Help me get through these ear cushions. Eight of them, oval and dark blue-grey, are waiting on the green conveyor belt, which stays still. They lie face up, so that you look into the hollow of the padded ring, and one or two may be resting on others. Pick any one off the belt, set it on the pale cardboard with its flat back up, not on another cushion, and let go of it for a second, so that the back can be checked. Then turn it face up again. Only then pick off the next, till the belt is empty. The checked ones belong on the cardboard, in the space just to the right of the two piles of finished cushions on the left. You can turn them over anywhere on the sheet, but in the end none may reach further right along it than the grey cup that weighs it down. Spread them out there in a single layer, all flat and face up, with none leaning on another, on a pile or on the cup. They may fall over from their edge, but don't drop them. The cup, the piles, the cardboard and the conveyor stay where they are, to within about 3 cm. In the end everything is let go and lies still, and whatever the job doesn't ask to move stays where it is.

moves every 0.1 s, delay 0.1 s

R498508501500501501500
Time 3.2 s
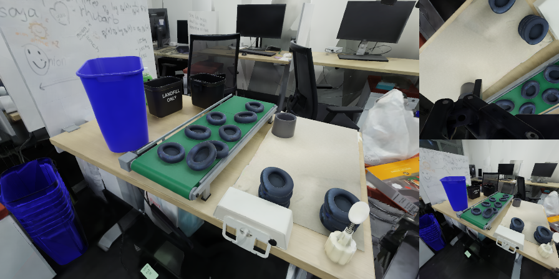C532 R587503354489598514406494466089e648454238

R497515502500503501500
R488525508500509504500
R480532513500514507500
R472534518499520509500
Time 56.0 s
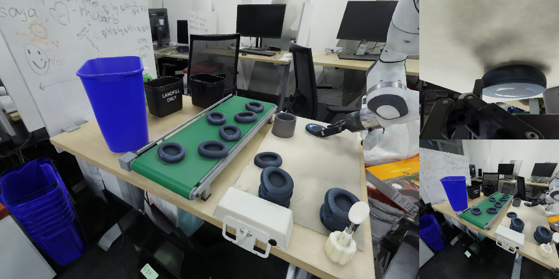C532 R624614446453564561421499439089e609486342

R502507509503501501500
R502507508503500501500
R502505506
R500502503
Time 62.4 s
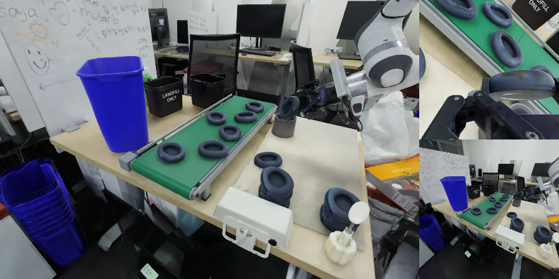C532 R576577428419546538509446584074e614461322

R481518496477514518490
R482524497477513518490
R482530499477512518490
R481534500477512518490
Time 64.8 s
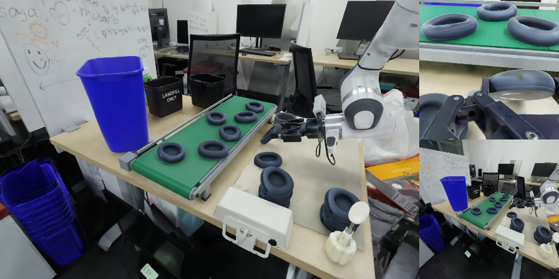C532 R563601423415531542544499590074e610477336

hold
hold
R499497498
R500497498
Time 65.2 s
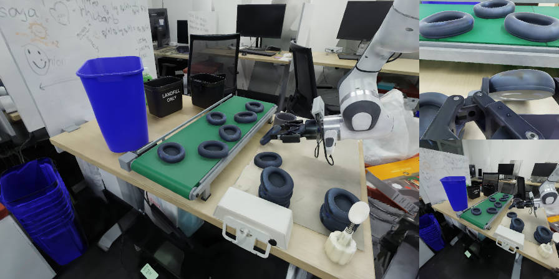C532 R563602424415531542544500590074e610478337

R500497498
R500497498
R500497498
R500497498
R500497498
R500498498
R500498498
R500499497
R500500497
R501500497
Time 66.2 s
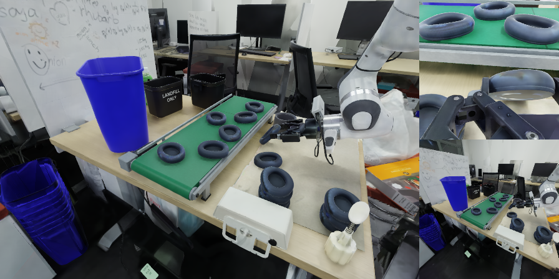C532 R563602424414531542544500590074e611478337

R501500497
hold
hold
hold
hold
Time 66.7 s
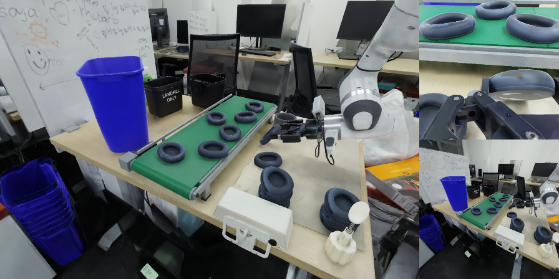C532 R563602423414531541544500590074e611478337

hold
hold
R500501501500500500516
R500501501500500500516
R500501501500500500516
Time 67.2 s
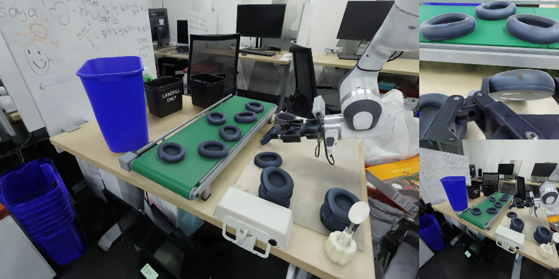C532 R563602423414531541544500590078e611477337

R500501501500500500507
hold
hold
hold
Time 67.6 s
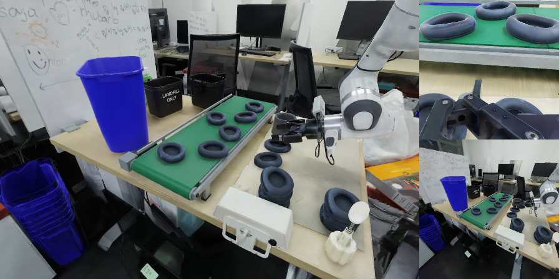C532 R563602423414531541544500590089e611477337

hold
R500493501
R500485501
R495473496500499498500
R491465491499499496500
R482469481498497492500
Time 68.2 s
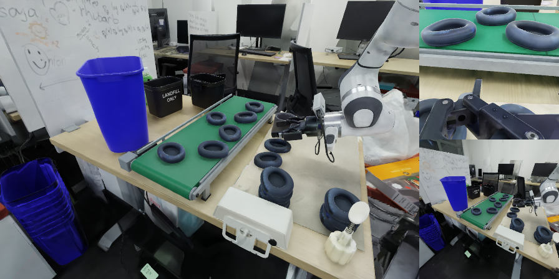C532 R562598424414531541543500590089e611475335

R473477472498496489500
R467485466497494487500
R465491463497494487500
R465493463496493487500
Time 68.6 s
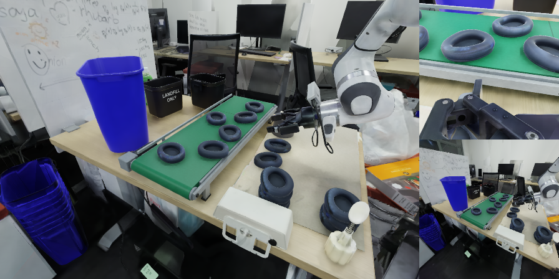C532 R554591418415539536538497593089e609468327

R467494464496493487500
R468493465496493488500
R468492466497493488500
R468492466497493488500
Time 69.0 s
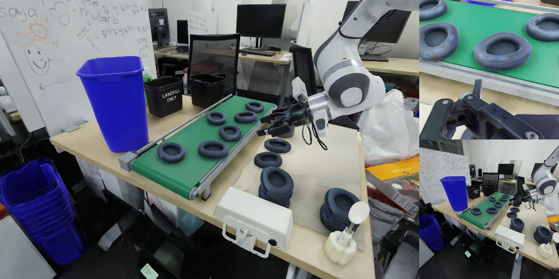C532 R543589408417549527529496596089e605463320

R468492466497492488500
R468493466497492488500
R469495467497493489500
R479497476498495492500
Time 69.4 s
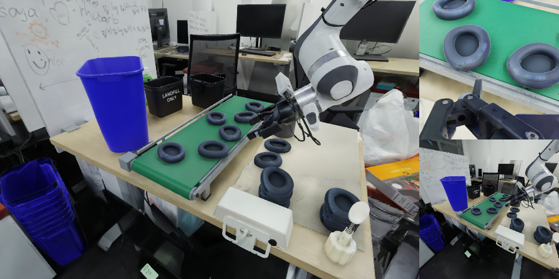C532 R532587398421559517519496598089e603460314

R482499479498496493500
R485500483498496493500
R486501484498496493500
R485500486499497494500
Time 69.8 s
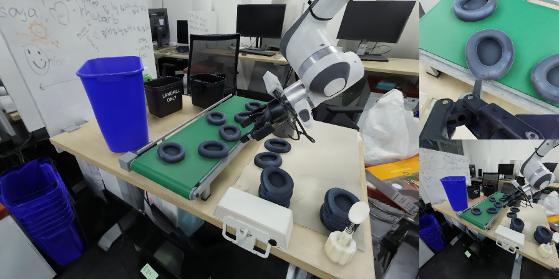C532 R526586391424564511512498599089e601459311

R486499489499498495500
R488499492499498496500
R489499494499499496500
R490499496500499496500
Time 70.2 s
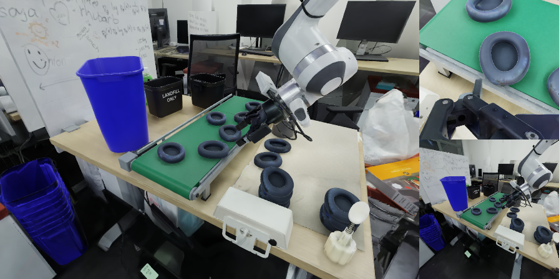C532 R522586387426567507508499600089e600458309

R490499497500499497500
R489499497500499497500
R491499498
R493500500
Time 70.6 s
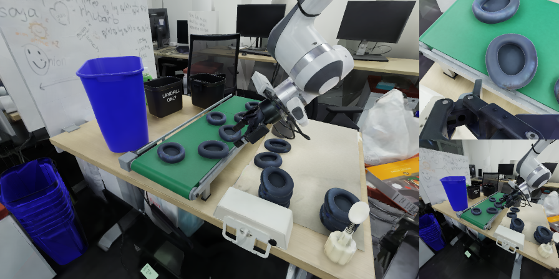C532 R520586385427568504506500600089e599458309

R495500501
R496500502
R496500503
R496500503
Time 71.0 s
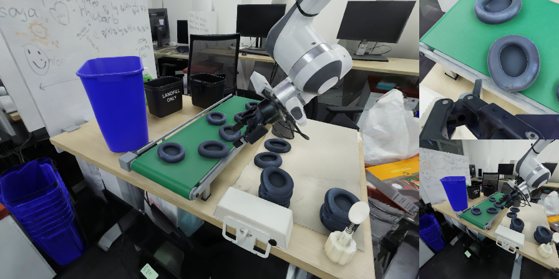C532 R519586384427569504506500600089e599458309

R496500502
R497500501
hold
hold
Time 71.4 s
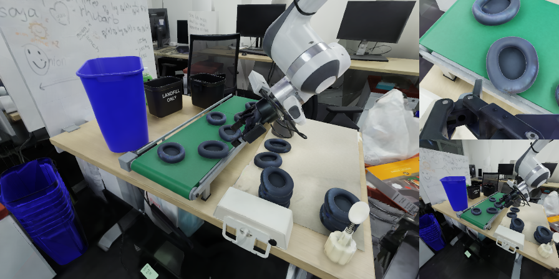C532 R518586385428569505507499600089e599458308

hold
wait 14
R493508500500502500500
R487516499500505500500
R487516499500505500500
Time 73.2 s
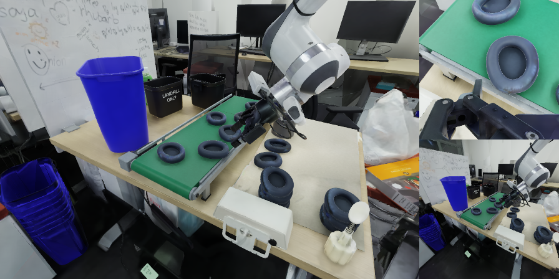C532 R518587385429570505507500600089e598459309

R483519499501505500500
R482518501501505500500
R482516503502505501500
R485512503502504501500
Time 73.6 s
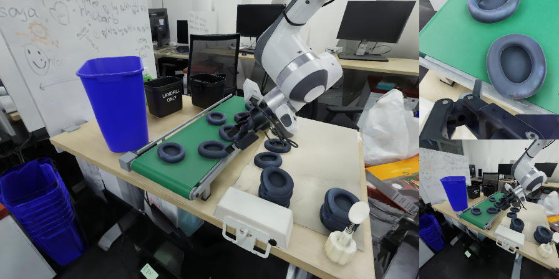C532 R514592384429570508512501599089e595461311

R487510503502502501500
R489508503
R489507503
R489506502
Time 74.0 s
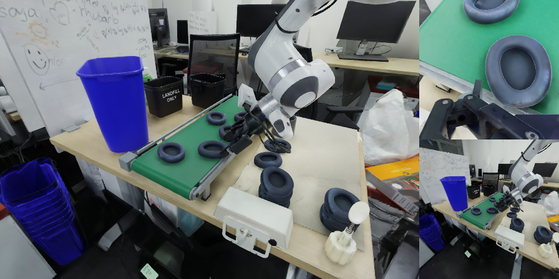C532 R511595385429570509514502599089e592464312

R489506502
R489506501
R490506501
R492504501
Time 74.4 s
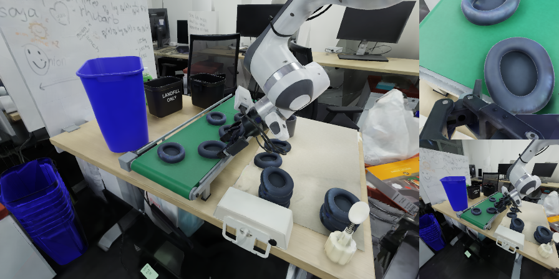C532 R509597385429570509514502599089e591466313

R495502501
R496501501
R497500500
R497499500
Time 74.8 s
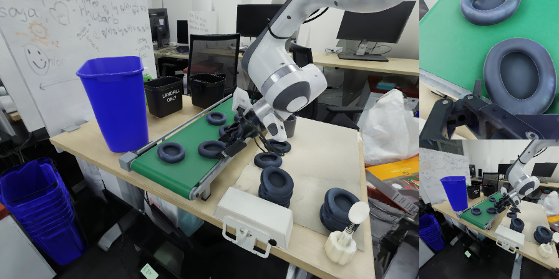C532 R508598385429570509514501599089e590467314

R497500499
R498500499
hold
hold
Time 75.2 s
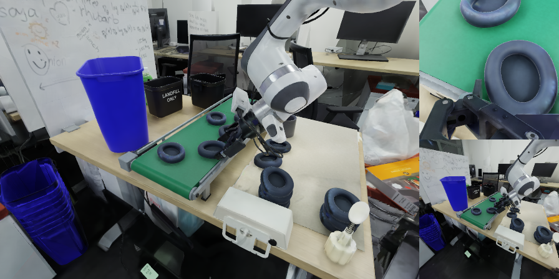C532 R507598385429569511515500599089e589467314

hold
hold
R500500501500501500466
R500500501500501500466
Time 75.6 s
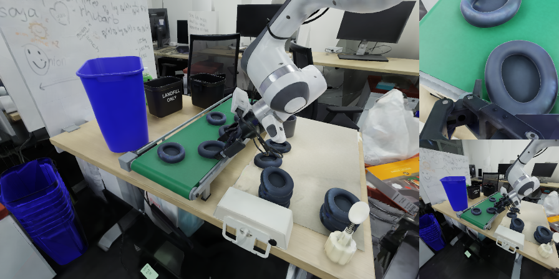C532 R507598385429569511515500599088e589467314

R500500500500500500469
R500500500500500500478
R500492499500500500479
R500484499500500500479
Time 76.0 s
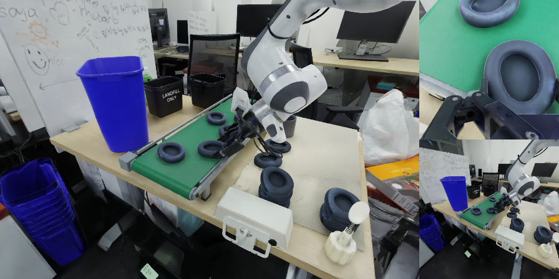C532 R507597386429569511515499599076e590466313

R505473503504498499479
R511462506508496499490
R522462510514493499490
R532467513519491498490
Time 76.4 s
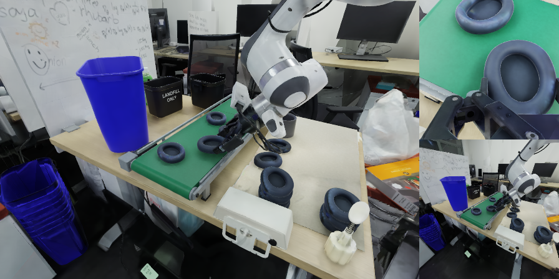C532 R507593388429569514514494599076e591465312

R541476514522490497490
R544482515524490497490
R545484515524489497490
R544484516525489496490
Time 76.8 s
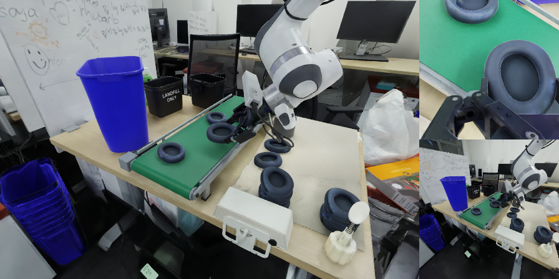C532 R516587395430567524504471596076e595461310

R542482516525489496490
R541480515525488496490
R540480515524488496490
R539480515524488496490
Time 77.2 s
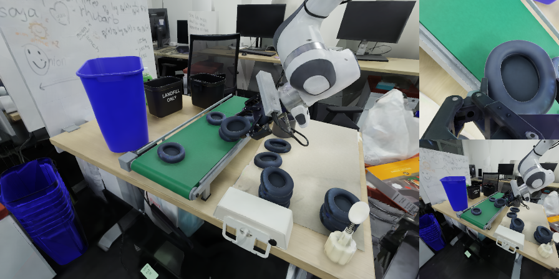C532 R528585403432565534492447585076e598460310

R539481516524488496490
R539483516524488496490
R539485516524488495490
R539486516524488494490
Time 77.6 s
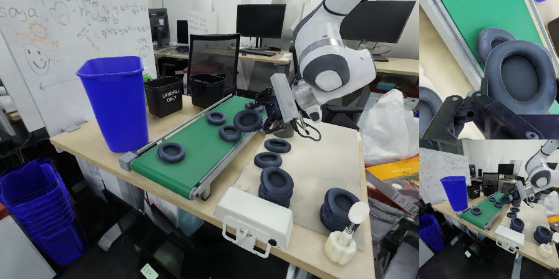C532 R539582410433561542478430567076e601459310

R538487516524488493490
R538487517525489493490
R538487517524489493490
R539488518524489492490
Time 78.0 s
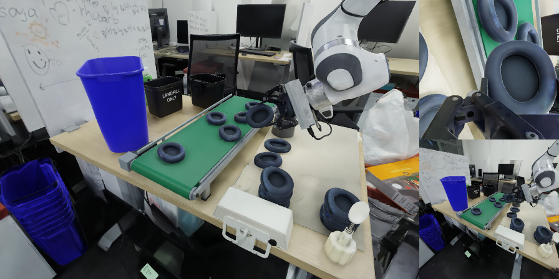C532 R550581418434557549464419545076e603458312

R539490519524489491490
R539491519524489490490
R539493520523489489490
R538494520523490489490
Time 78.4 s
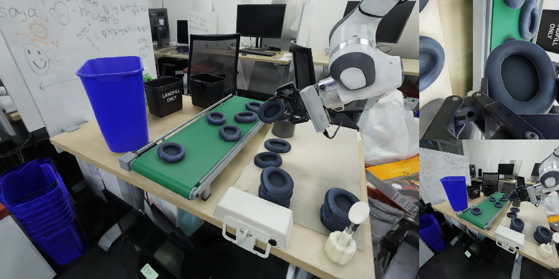C532 R562579425435552556450416521076e605458313

R538494522523490488490
R538495523523490488490
R538495525522490487490
R539494527522490486490
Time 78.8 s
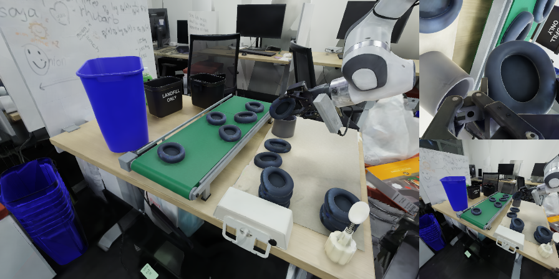C532 R574578431437549561437422497076e607459316

R538494528522490485490
R538494528522490485490
R538495528521490484490
R539496528521490484490
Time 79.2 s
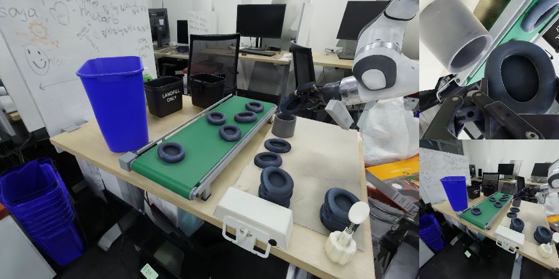C532 R586577439440545566426437476076e608461319

R539496528520490483490
R539496528520489482490
R538499528519489482490
R538503527519489481490
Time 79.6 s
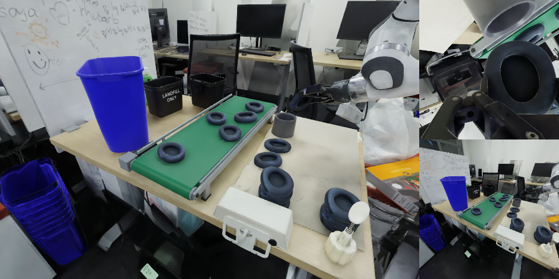C532 R598576448443543570419458459076e609465324

R536512526517489482490
R535520524516490482490
R531529522514491484490
R528534521512492486490
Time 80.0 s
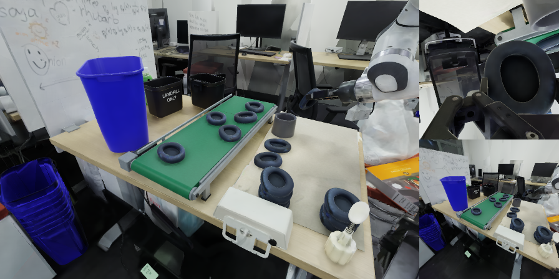C532 R608579455445542573417482448076e609471330

R521537518510493490490
R516535515508494493490
R512529512506495495490
R507523509504497497490
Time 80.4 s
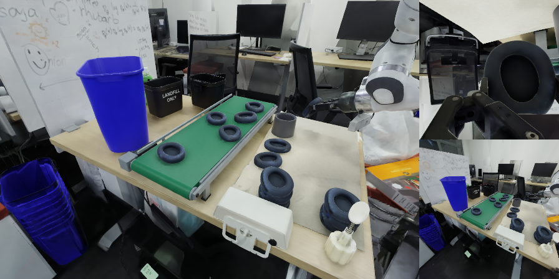C532 R615591458447542573418497442076e608480338

R504516507504498499490
R501511506503498501490
R501508504503498502490
R502505504503498502490
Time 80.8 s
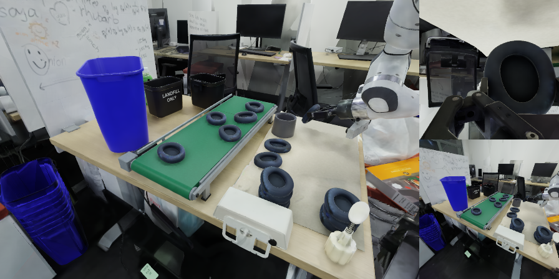C532 R616599460447543573419500441076e607485341

R503504503503498502490
R503503503503499502490
R502503503502499502490
R502502502502499502490
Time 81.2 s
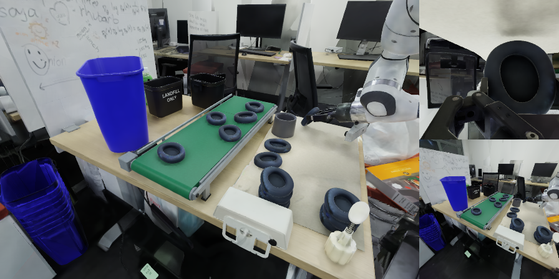C532 R616602460447543573419500441076e607488343

R501499502502498502490
R502496502503498502490
R502494503503499502490
R502493502503499502490
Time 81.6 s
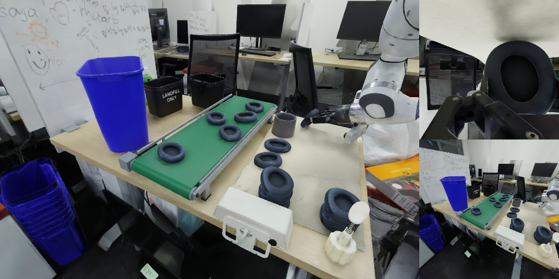C532 R616604460447543573419500441076e607489343

R502493502502499502490
R502493502502499502490
R502494501502499502490
R501496500
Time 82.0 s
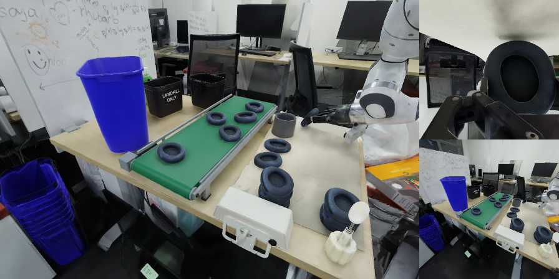C532 R616603461447542573419500441076e608489343

R500497499
R499498499
R498498499
R498499499
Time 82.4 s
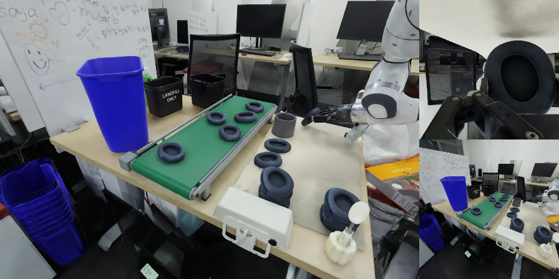C532 R617602461446540574420500441076e609489344

R499499499
R499499498
hold
hold
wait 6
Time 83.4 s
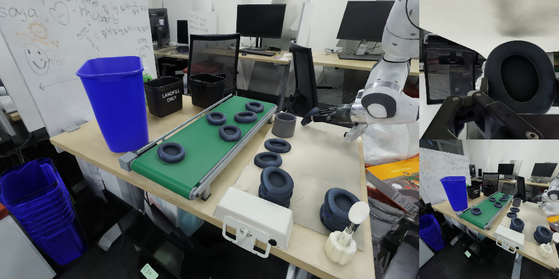C532 R616602461445540573420500440076e609489344

hold
hold
hold
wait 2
R500500500500500500514
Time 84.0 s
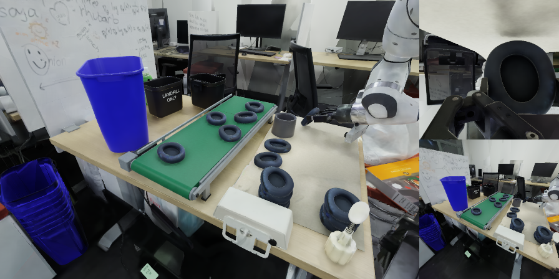C532 R616602460445540573420500440076e609489343

R500500501500500500514
R500500501500500500514
R500500501500500500506
R508496490496500497500
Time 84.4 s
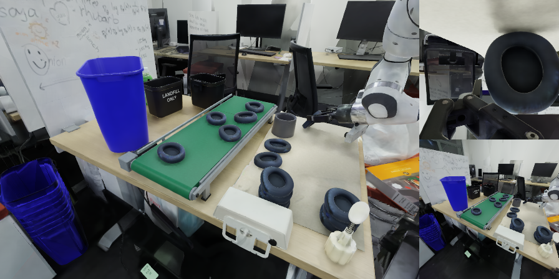C532 R616602460445540573420500440089e609488343

R516493479492500494500
R523490471490500493500
R524488470490501494500
R521489473491502495500
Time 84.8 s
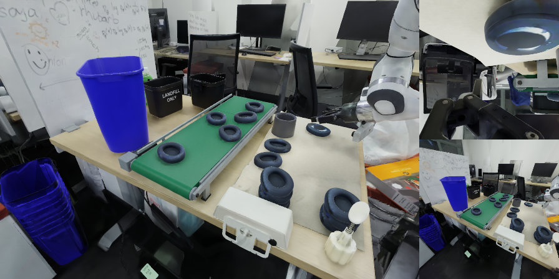C532 R620601455447548570421501439089e609485341

R513493481493502497500
R510497484494502497500
R509499486494502497500
R510501487494502498500
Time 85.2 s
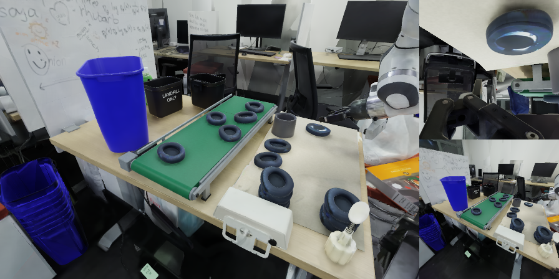C532 R624599449449555567421501439089e610479338

R510500490495502498500
R509499491496502498500
R509498492496502498500
R509498492496502498500
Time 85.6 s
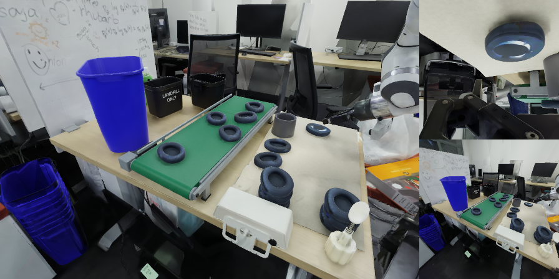C532 R626600446451558565421501439089e610477337

R508498493496502499500
R507498496497502499500
R505498498497502500500
R504498500
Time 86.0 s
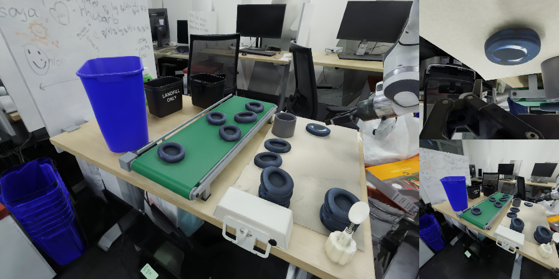C532 R628600443452560563421501439089e610476336

R503498501
R503498502
R503498502
R503499502
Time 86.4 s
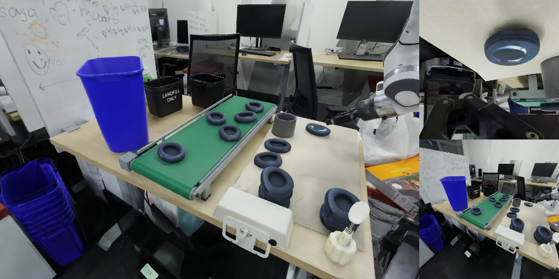C532 R628599443452561563421500439089e610476335

R502500501
hold
hold
hold
